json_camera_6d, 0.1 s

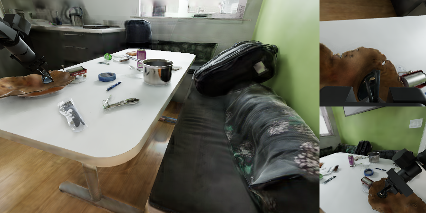R -512 -146 698, -23 25 94, 62 -71 34, 14. Camera 299, 4 -87 -48
{"arm": {"position": [-0.512, -0.146, 0.698], "rotation": [-0.751, -0.660, -0.006, 0.619, -0.706, 0.344], "gripper": 0.014}}

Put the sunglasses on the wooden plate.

{"arm": {"position": [-0.513, -0.133, 0.706], "rotation": [-0.752, -0.660, 0.006, 0.618, -0.701, 0.355], "gripper": 0.036}}
